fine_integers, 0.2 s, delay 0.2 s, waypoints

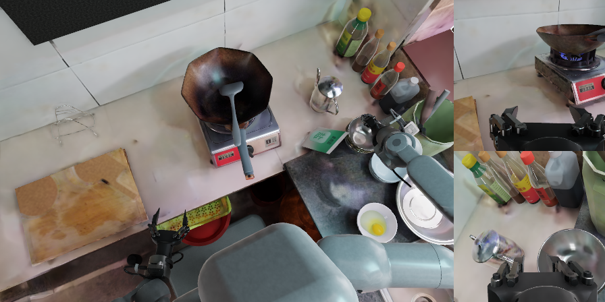R 326 -680 213, 57 -34 -75, -81 -38 -45, 40. L 342 77 190, 80 -47 -37, -51 -86 0, 88. Camera 93 -4 1312, 30 -15 -94, -45 -90 0
32600,-67986,21318,-23078,17025,-10865,3970,34203,7679,19002,22982,-6238,15608,8757

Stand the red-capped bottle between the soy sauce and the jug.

29461,-63072,20318,-21963,16595,-9503,3890,34167,7721,18980,22977,-6234,15604,8940
